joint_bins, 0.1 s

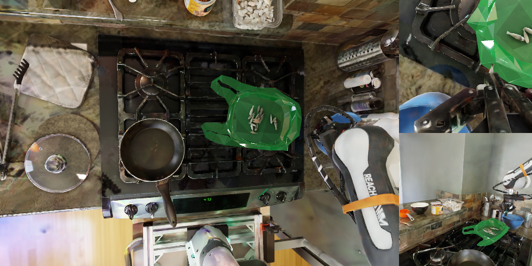R joints -25 -2 -9 -126 0 126 26, 436 -299 178, 0 -2 -100, 88 48 -1, 5. Camera 452 209 770, -1 -21 -98, 0 -98 21

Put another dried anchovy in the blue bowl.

125 132 126 133 129 127 120 0
